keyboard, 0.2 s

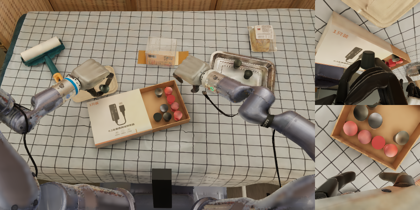R 92 771 423, -6 100 -6, -72 0 69, 40, tips -3 93 120, -16 126 141, -25 79 102, -36 79 79, -53 78 71. L -194 758 405, 50 83 -23, 55 -9 83, 23, tips 32 94 112, 60 115 132, 54 77 86, 61 79 67, 72 81 52. Camera 860, -1 91 41, 100 2 0

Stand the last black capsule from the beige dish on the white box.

R> d43 f1 w30 e12 z7 L> d10 r3 s40 k9 q6 l14 x23
